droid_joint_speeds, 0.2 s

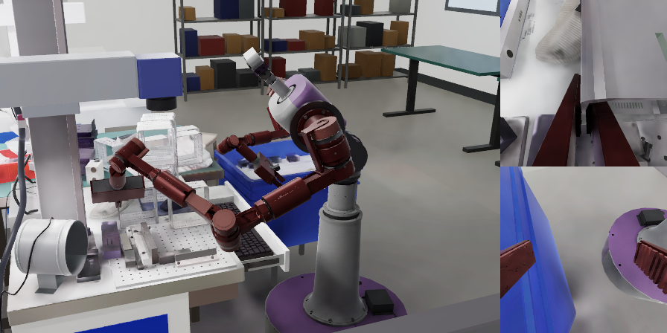R joints 151 -32 -121 -116 93 127 -124, 159 -411 -83, -73 2 -69, 7 100 -4, 92. L joints -23 74 -41 -67 -84 76 41, 789 133 89, 14 -70 -70, -98 -20 0, 3. Base. Camera 506 1869 841, -8 -94 -34, -100 9 0

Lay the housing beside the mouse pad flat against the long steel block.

[0.00, 0.00, 0.00, 0.00, 0.00, 0.00, 0.00, 0.00, 0.00, 0.00, 0.00, 0.00, 0.00, 0.00, 0.00, 1.00, 0.000, 0.000, 0.00]
